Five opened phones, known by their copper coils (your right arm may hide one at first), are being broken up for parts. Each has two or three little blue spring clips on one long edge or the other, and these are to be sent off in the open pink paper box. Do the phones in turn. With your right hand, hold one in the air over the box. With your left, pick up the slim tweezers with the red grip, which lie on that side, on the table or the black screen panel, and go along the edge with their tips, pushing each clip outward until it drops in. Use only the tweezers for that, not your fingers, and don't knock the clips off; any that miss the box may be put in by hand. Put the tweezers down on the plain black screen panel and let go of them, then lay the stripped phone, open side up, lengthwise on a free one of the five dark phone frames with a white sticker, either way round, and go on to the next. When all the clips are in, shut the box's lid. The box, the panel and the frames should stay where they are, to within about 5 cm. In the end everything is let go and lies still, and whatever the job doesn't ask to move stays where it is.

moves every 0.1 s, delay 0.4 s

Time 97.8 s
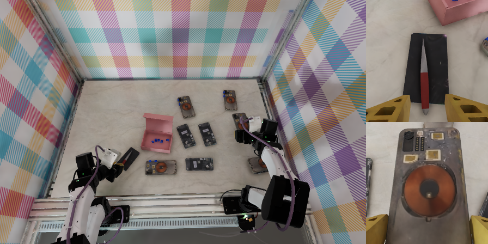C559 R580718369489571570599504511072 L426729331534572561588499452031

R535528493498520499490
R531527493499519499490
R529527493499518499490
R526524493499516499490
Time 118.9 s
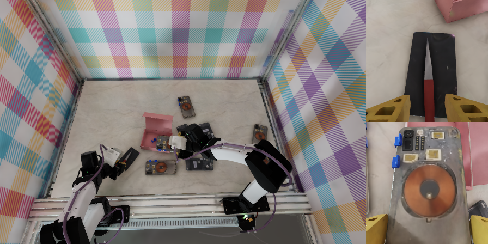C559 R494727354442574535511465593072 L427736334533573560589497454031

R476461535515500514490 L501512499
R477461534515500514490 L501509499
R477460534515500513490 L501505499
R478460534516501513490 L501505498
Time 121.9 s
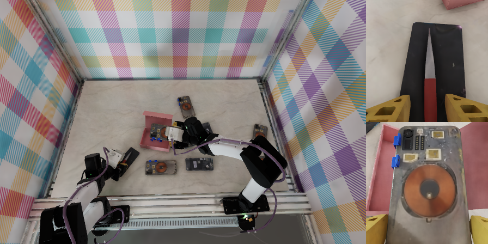C559 R488719364433560543516454588072 L427740335532572562589499455031

R500498500 L500500500499501500469
L500500500500501500487
L500499500500500500492
L500499500500500500492
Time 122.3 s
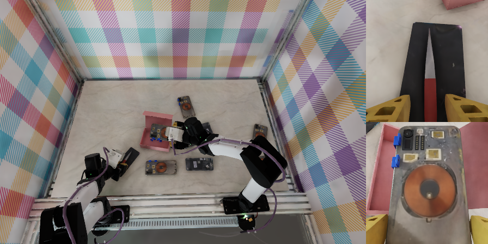C559 R488719364433560543516454588072 L427740335532572562589499455014

L500499500500500500492
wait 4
R500501502 L500494500502500499492
R500501504 L500488500504500498492
R501501507 L499477501508504500492
R501501509 L498468502511509501492
R501502511 L494461504508514506492
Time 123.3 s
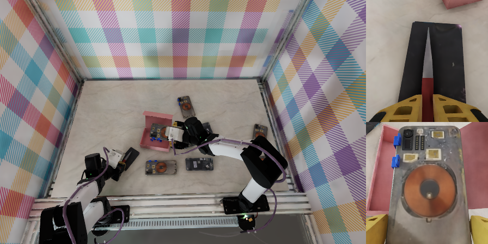C559 R488718364433560544516454587072 L427741335532572562589499455009

R499503511 L491456507504519509492
R497503509 L496468504501517508492
R496506509 L500472504498519509492
R496508509 L504477502495520509492
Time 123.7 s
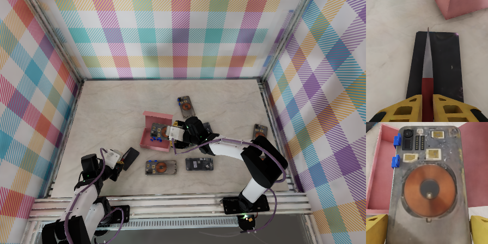C559 R489718365433560544517455587072 L425735335532568566588504453009

R496511509 L507470511495522511492
R496513509 L509466518497523513492
R495511508 L516471518496524514492
R495508508 L516477518495522516492
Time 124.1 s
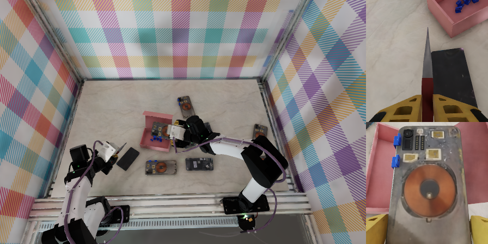C559 R489718366433560544518455588072 L421721339535570562578515439009

R495506508 L517482518494520516492
R495506508 L516484518495520516492
R495507508 L515485518495519516492
R495507507 L515486518496520517492
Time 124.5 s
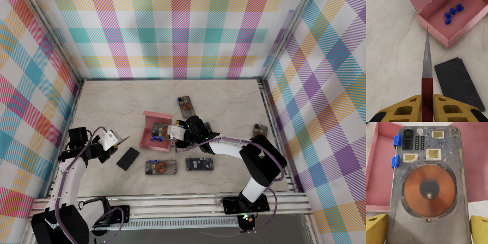C559 R490720366433561543517456588072 L425710347539575553561522424009

R496505506 L516488518497520517492
R496499505 L516489518497520516492
R497495504 L516491517497520516492
R497495503 L516492516498521516492
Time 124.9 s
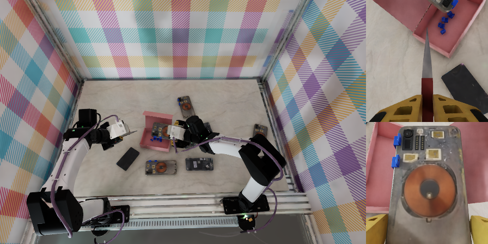C559 R489721366433561543517456588072 L432703355539582543539527412009

L518494514498521516492
R501502499 L518496513498521517492
R501503499 L517508506497518515492
R501503499 L514518499497514512492
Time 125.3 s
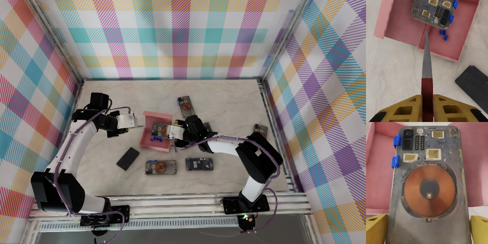C559 R488721368433560543516454588072 L439697363535587535515532406009

R501503499 L509523495497509510492
R501503499 L506523498497505507492
R501502499 L504524501497502505492
R501502499 L502523504497501504492
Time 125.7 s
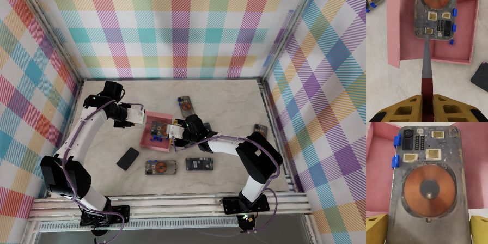C559 R488721368432559544516454587072 L447694368530591529488534407009

R501502499 L503521507498500503492
R501502499 L504519509
R501502499 L504518509
R501502499 L504518508
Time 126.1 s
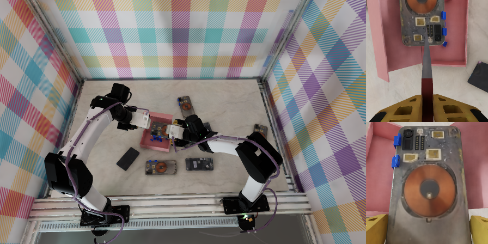C559 R488721368432559544516454587072 L449698367528592526483532407009

R501502499 L503517507
R501502499 L502515505
R501502499 L501513505
R501502499 L501512504
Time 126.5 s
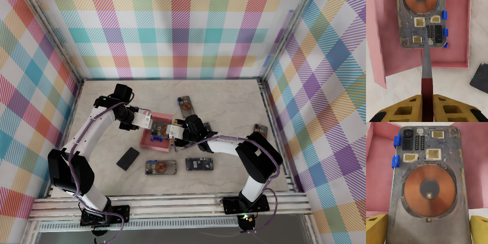C559 R488721368432559544516454587072 L451700368527593526482531407009

R501502499 L501512503
R501502499 L500512503
R501501499 L500511503
R501501499 L500510502
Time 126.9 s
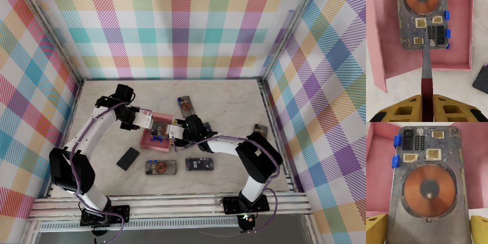C559 R488721368432559544516454587072 L451701369527593526481531407009

R501502499 L500506501
R501501499 L500502501
R501501499
hold
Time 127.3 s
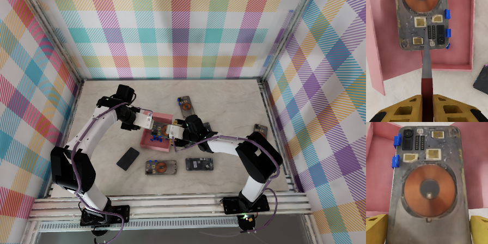C559 R488721368432559544516454587072 L451704369526593525481530406009

hold
R501501499
R501501499
hold
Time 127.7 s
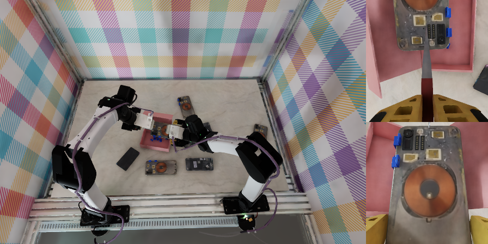C559 R488721368432559544516454587072 L451704369525593525482530406009

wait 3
L499506500
L499510500500501500492
L499512499
L499511498
L499509499500502500492
L499508499
L499507498
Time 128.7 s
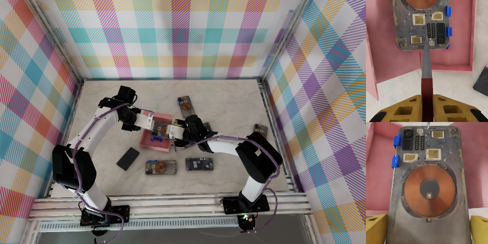C559 R488721368433560543516454588072 L451706369525594524482529406009

L498508496
L498507495500502500492
L499502497
R499498501 L499499499502502500492
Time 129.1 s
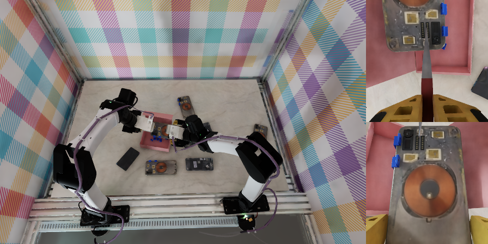C559 R488721368433560543516454588072 L451709368525594523482528406009

R499497502 L499498499502502500492
R499497502 L499498499502502500492
R499497502 L499497500502502500492
R499497502 L499497499502502500492
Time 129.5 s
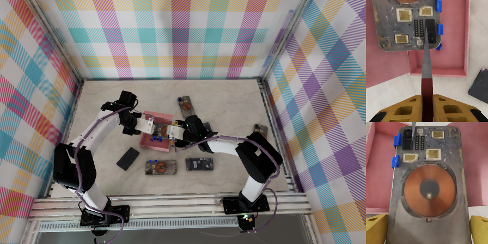C559 R489722368433561543515455588072 L451712367525594522482527405009

R498497501 L499497499
R498497501 L498497499
R498496502 L498497499
R498496502 L498496499
R498497501 L499496499
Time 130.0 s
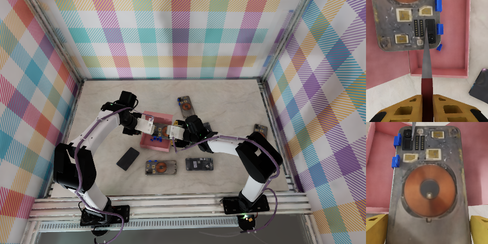C559 R489722367433561543515455588072 L451712367525594522481528406009

R498497501 L500496500
R498497501 L500497500
hold
hold
